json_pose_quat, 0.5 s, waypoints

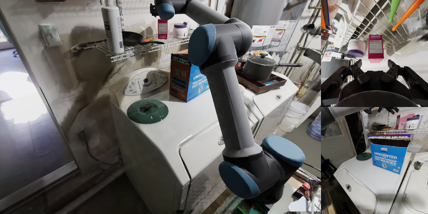R 870 -180 459, 59 -57 -58, 70 72 0, 85. Camera -19 522 557, 64 -50 -58, -61 -79 1
{"arm": {"position": [0.870, -0.180, 0.459], "rotation": [0.427, 0.335, 0.822, -0.173], "gripper": 0.085}}

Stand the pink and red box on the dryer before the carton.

{"arm": {"position": [0.911, -0.214, 0.422], "rotation": [0.448, 0.331, 0.810, -0.184]}}
